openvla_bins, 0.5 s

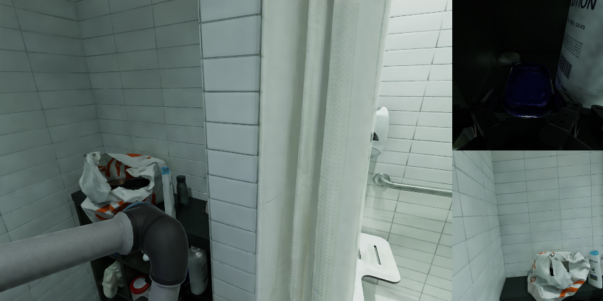R -191 536 890, 41 9 91, 90 11 -42, 77. Camera 798, -2 -95 -31

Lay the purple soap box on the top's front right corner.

128 128 129 127 128 128 62
